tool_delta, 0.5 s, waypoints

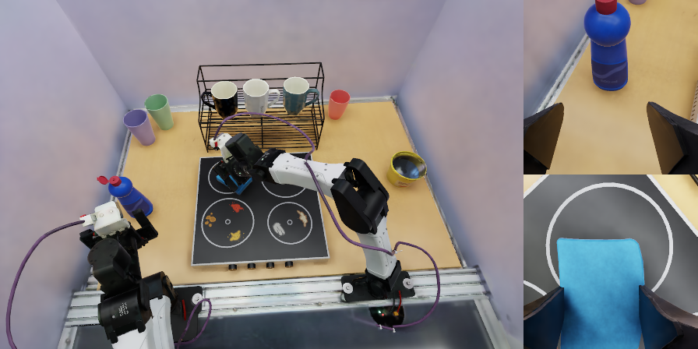R -106 791 482, -55 72 43, 62 0 79, 65. L -363 677 272, -42 23 88, 90 -1 44, 84. Camera 879, -1 85 52, 100 2 0

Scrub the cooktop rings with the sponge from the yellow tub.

R502500492500502501459 L500500500500500500501
